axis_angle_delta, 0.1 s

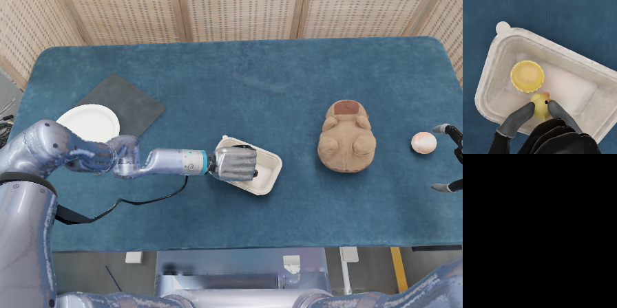R 305 -406 231, 42 45 -79, 89 -5 45, 102, tips -9 66 143, -14 158 146, -23 84 87, -35 87 69, -52 89 61. L 370 7 44, 0 0 -100, -2 -100 0, 14, tips 23 102 106, 50 119 133, 41 86 80, 48 89 59, 62 90 47. Camera 12 7 844, 45 2 -89, 0 -100 -2

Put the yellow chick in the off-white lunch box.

left position: -0.2 -0.2 -1.0; rotation: -0.78 0.22 -0.58 0.1; gripper: 4.5; thumb: 0.1 -0.1 0.2; index: 0.0 0.1 0.1
